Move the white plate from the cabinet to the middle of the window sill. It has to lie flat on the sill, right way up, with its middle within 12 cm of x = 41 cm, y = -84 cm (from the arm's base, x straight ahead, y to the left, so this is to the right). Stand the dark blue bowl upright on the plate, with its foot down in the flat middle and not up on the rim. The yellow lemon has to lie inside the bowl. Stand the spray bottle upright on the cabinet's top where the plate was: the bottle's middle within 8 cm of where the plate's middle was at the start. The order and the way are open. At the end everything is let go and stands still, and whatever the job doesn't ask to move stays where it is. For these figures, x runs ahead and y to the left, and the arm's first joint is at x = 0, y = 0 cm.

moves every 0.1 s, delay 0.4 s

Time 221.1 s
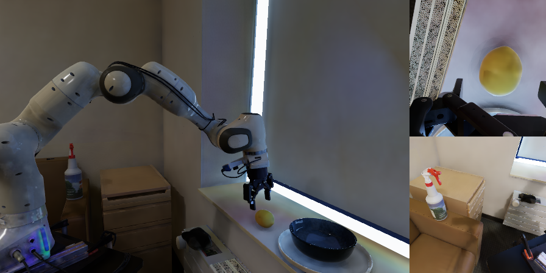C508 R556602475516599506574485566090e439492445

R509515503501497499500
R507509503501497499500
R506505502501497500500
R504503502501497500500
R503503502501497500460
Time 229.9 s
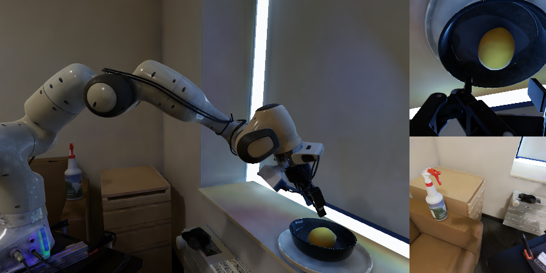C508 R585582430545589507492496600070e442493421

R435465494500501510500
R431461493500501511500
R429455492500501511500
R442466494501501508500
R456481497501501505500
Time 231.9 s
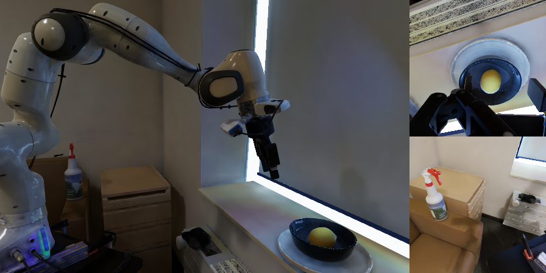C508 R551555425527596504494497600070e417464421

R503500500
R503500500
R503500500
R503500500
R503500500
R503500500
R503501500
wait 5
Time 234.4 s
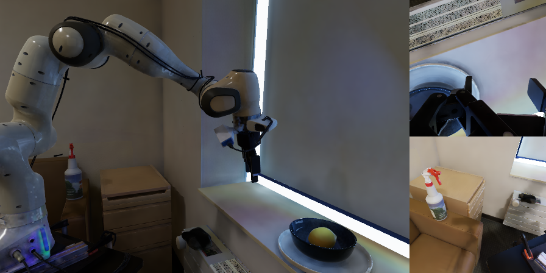C508 R540568461511597524492477597070e420466428

R416526585507503523500e492500532
R404525588506503525500e490501535
R389522589506503529500e487501538
R412515562504503523500e488500528
R396516569503503526500e484501534
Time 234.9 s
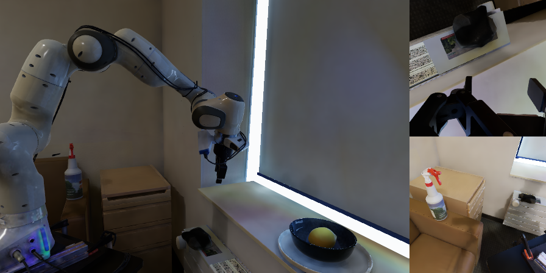C508 R512580502483590540499459591070e420468440

R379512574502503530500e480501537
R404508552501503524500e482500529
R389508556499503527500e478501533
R376504556498503530500e473502536
R404501537497503524500e478500526
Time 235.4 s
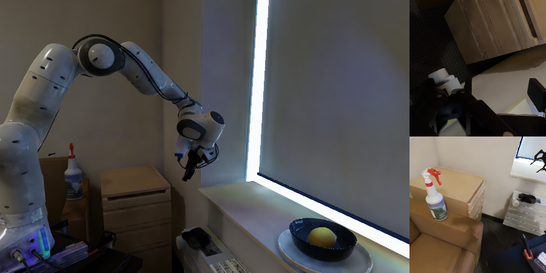C508 R470587540454573550514451586070e417470455

R393502538496502526500e473501530
R384498537495503529500e469502531
R369494537494504533500e462503534
R362495533492503533500e456503535
R366495526491503531500e453503532
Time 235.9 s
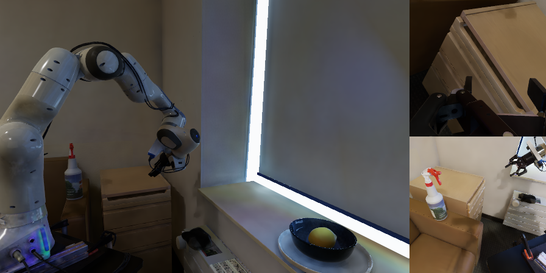C508 R432589562435555552527454584070e410472466

R378494517490503529500e453502528
R393494509489503526500e454502522
R408494503489504524500e457501518
R422494498490504521500e460501513
R434495495490504519500e463500510
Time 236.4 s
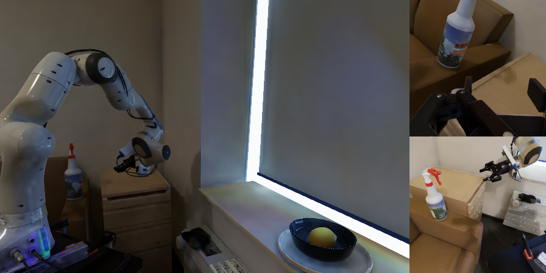C508 R377586579418525552545471585070e396475480

R446496492491503516500e467500507
R459497491491503513500e472499504
R471498490492502510500e478498502
R483499490493502508500e485497500
R494499490494501506500e491497498
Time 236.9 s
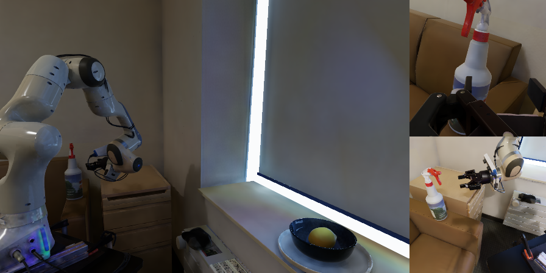C508 R346584583416509553552488585070e382477487

R501500490494501504500
R504500491494501503500
R503500491494501503500
R501500490495500503500
R500500490495500503500
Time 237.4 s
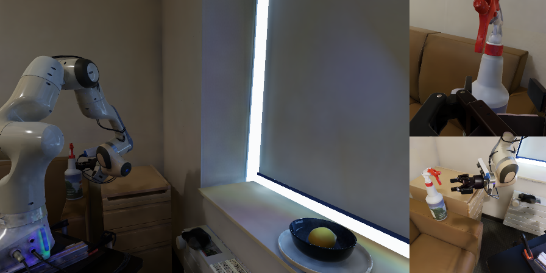C508 R335584582416503554554495584070e376478488

R500500491496500502500
R500499494497500501500
R500497497
R500496499
R500496500
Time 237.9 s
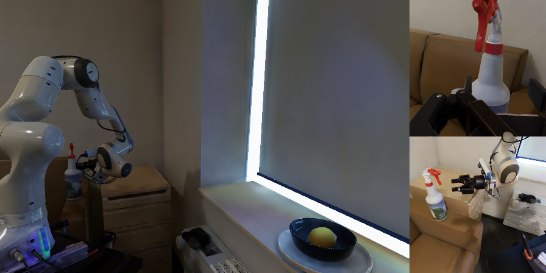C508 R336584581416503554554498584070e376478488

R501497500
hold
hold
hold
hold
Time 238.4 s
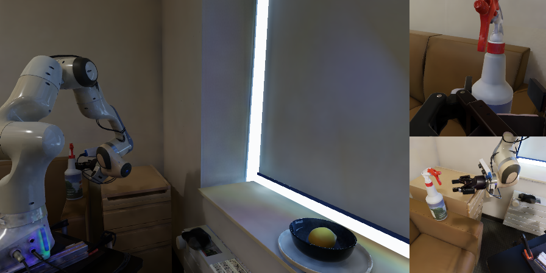C508 R336584580416503554554501584070e375477488

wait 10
R491508507500500500515
R482513514500500500515
R471518522500501500512
R463521530
R458519534
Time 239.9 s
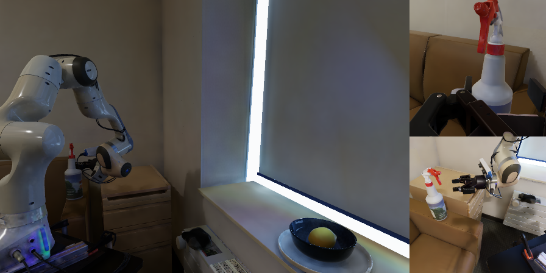C508 R336583580416503554554500584071e375477488

R457516536
R461511535
R464508534
R472506529
R479506524
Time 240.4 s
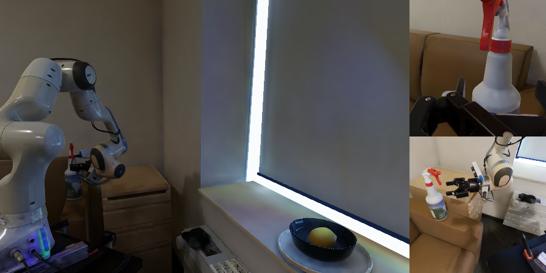C508 R326587586417504555555501584085e371480491

R487505518
R493505513
R497505510499501501460
R497505509499501501460
R497504508499501501460
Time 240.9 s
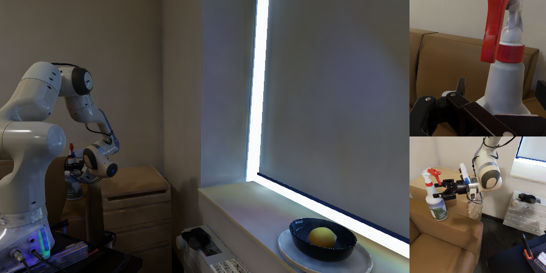C508 R315588593416504554554499584085e367484493

R497504508499501501460
R497504507499501501460
R497503504500500501460
R498502502500500500460
R498503501500500500460
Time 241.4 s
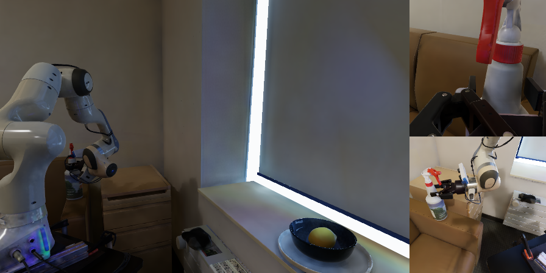C508 R314589595417504555555500584052e366485494

R499503500500500500460
R499503499
R500503499
R500503499
R500503498
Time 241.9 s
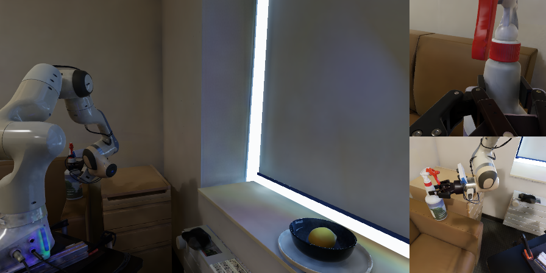C508 R313589596417503555555500583043e366486495

R500495498
R500487498
R500474498
R500462498
R501446498
R501432496
R502440493
R502454488
R502470485
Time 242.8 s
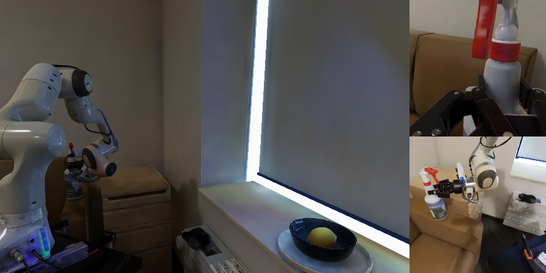C508 R313587597417504555556501583043e366485494

R502480484
R502484485
R502483487
R502481489
R503482493
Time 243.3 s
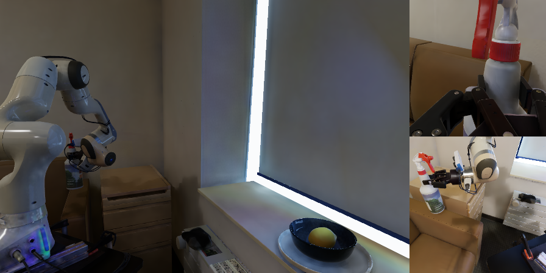C508 R313576600418504556556500583043e365478489

R504486496
R504492498
R502498500
R500502501
R499503502
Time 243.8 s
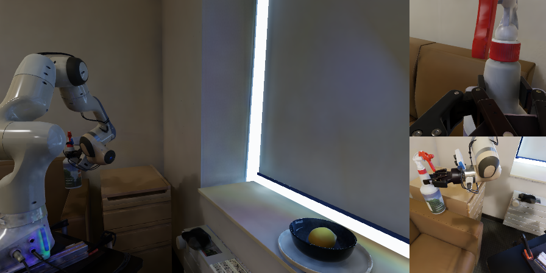C508 R313572596417505555555500583043e365476486

R499503502
R499502502
R499503503
R509503509501501501490
R518502515501503500490
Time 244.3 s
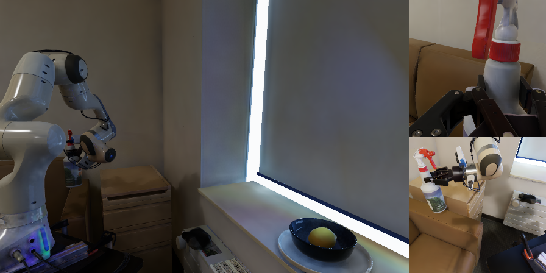C508 R314571595417505555556500583043e366474485

R530501523501504500490
R537500529501505500490
R540500533501506501490
R540501534501506501490
R539501534501506501490
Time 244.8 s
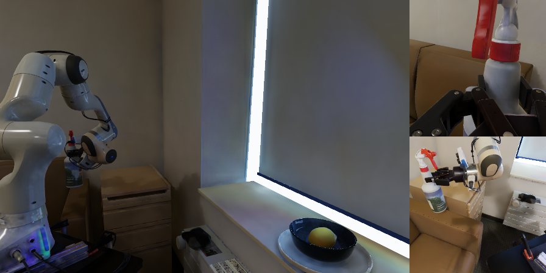C508 R316571596417504556556501583043e367475486

R538502534501506501490
R538501534501506501490
R538501535501506501490
R539501535501506501490
R539501536501506502490
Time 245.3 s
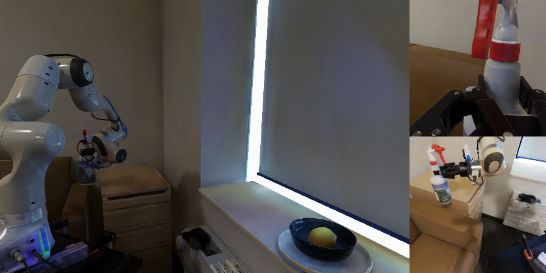C508 R333571607423503563563500577043e371478489

R540501536501507502490
R540501537501507502490
R540501537501507502490
R540501537502507501490
R540501538502508501490
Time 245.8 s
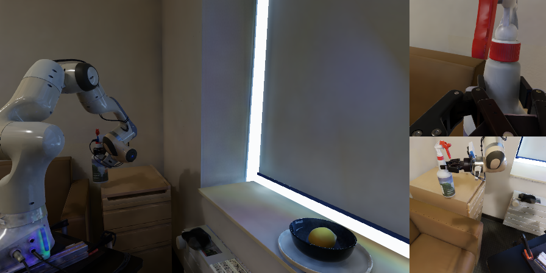C508 R346571615427503568568500573043e375482491

R541501538501508501490
R541502539501508501490
R541502539501508501490
R541506540500508501490
R541510540500509501490
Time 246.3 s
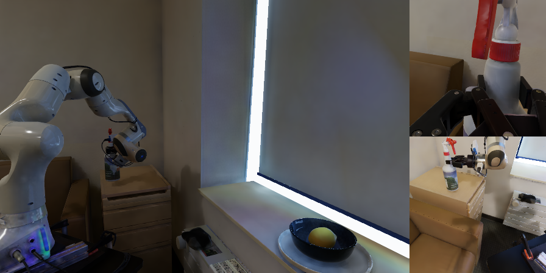C508 R363571626432501574574500568043e379488495

R532520535500508500490
R524529529500506500490
R513530522499505500490
R507528518499504500490
R504517516500503500490
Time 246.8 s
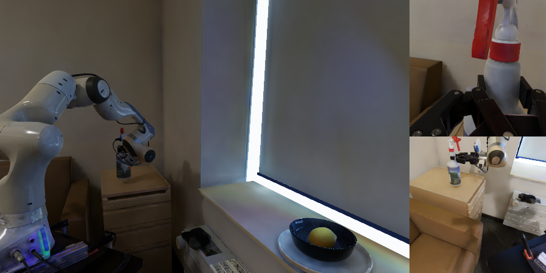C508 R376571634437499578578500563043e383495498

R503508515500503500490
R503502514500503499540
R503503512500503500540
R503503511500503500540
R503505510499503500533
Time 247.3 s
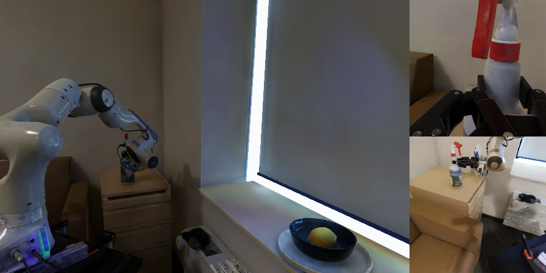C508 R380580637438499579579501562043e385503501

R508507499498503499524
R513507488498502499515
R519503476499502499505
R524500465
R524497457
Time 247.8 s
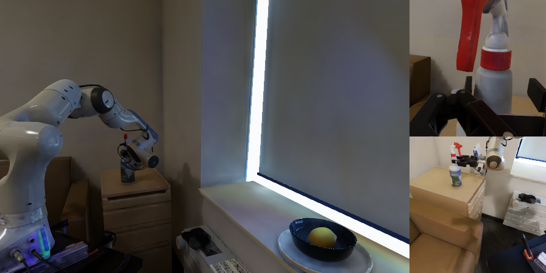C508 R380578639439498579579500561074e385504502

R519493455
R513491456
R503491465
R499492468
R497493470501498498500
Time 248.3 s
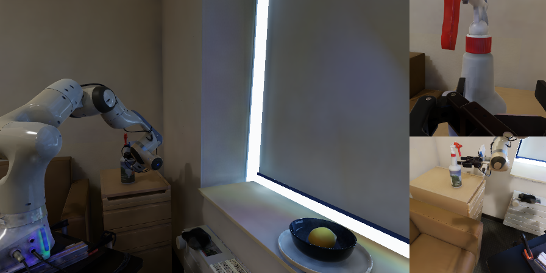C508 R390580635442499582581502558084e388503501

R498493471501497498500
R499494472501498498500
R500494473501498498500
R499494474
R499494475501498498500
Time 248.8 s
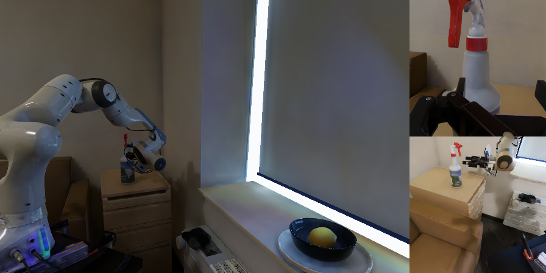C508 R394579628442499582582502558084e390498498

R498493476501498498500
R497494478501498498500
R495494480501498498500
R493495482501497498500
R493495483501497498500
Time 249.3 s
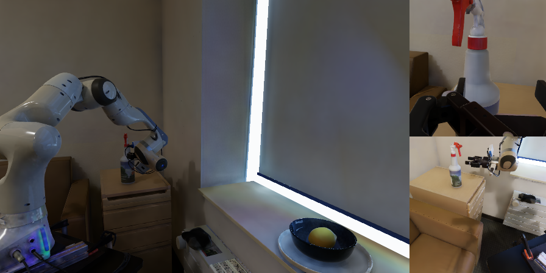C508 R397579625442499582582502558084e391496497

R493495484501497498500
R494495484501498498500
R495496485
R496498488
R497500492
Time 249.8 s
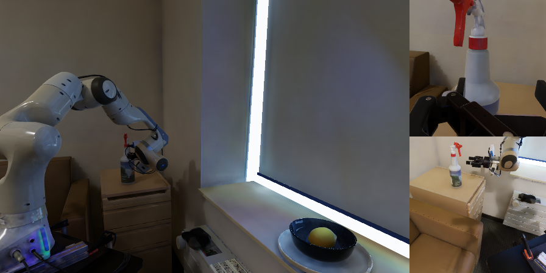C508 R397578623442499581581502558084e391495496

R499502496
R500502500
R500502502
R500501503
R500501503
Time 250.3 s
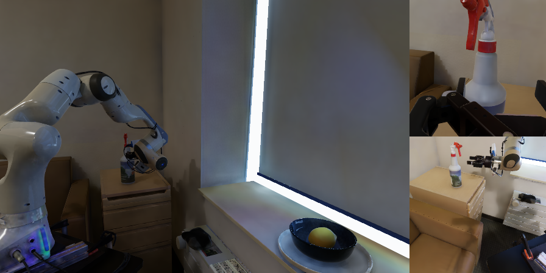C508 R396577619441499581581500559084e391492495

R500501503
R500501503
R500501503
R500501503
R500501503
R500501503
R500501503
R500501503
R501502502
R501502502
R501503501
R501502501
hold
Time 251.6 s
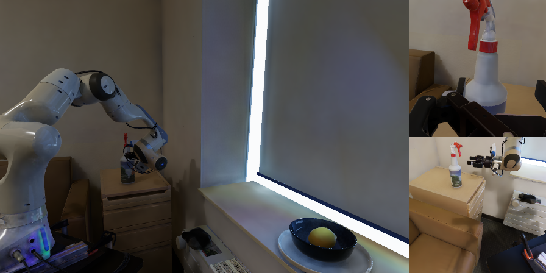C508 R396577619441499581581500559084e391492495

hold
hold
hold
hold
hold
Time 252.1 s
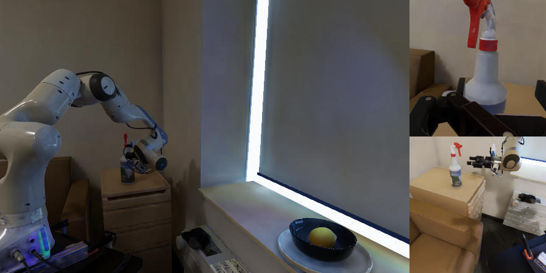C508 R396577619441500580580500559084e391492495

hold
hold
hold
hold
hold
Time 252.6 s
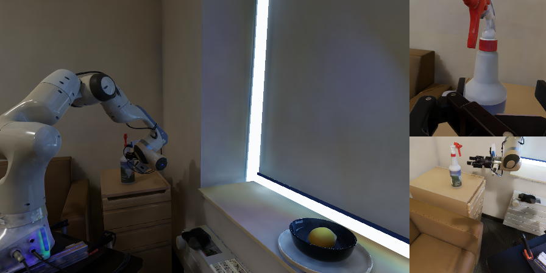C508 R396577619441499580580500559084e391492495

hold
hold
hold
hold
hold
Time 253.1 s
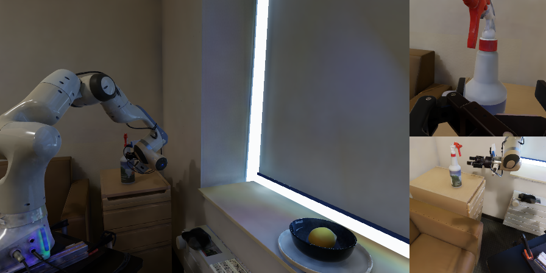C508 R396577619441499580580500559084e391492495

done
